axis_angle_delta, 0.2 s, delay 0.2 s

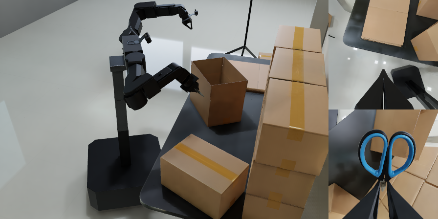R 434 -417 344, 60 26 -76, 70 28 65, 15. L 600 398 405, 48 -12 -87, -25 -97 0, 0. Base. Camera -24 -1955 1297, 14 81 -56, 98 -17 0

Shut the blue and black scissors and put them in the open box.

right position: 3.9 4.6 3.4; rotation: 0.54 -0.48 0.69 8.6; gripper: 0.0
left position: 0.0 0.0 0.0; rotation: -0.57 -0.71 -0.41 0.1
base: 0.0 0.0 0.0
